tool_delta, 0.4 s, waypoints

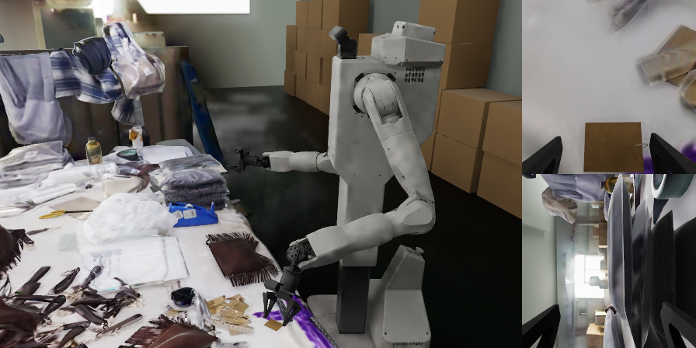R -177 789 2395, -99 -2 10, -2 100 0, 79. L 45 914 1190, -37 76 -53, -79 4 61, 68. Base. Camera 940, 0 34 94, 100 0 0

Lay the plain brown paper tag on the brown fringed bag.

R500500500500500500501 L497502504500500499502
